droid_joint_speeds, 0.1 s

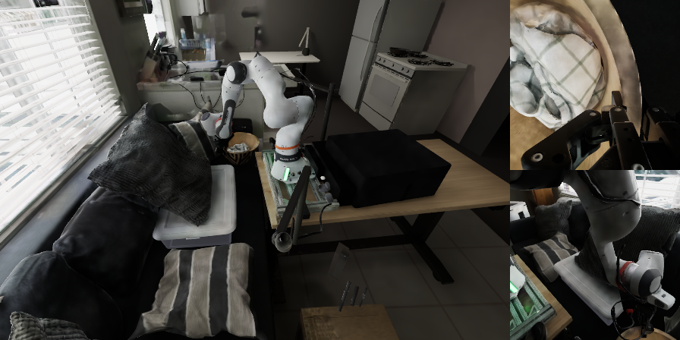R joints -60 56 7 -103 -61 148 47, 317 -494 172, -28 -25 -93, 69 62 -38, 15. Camera 253 974 1078, -8 -80 -59, -99 10 0

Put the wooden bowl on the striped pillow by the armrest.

[0.01, 0.15, -0.02, 0.13, -0.02, 0.02, 0.00, 1.00]
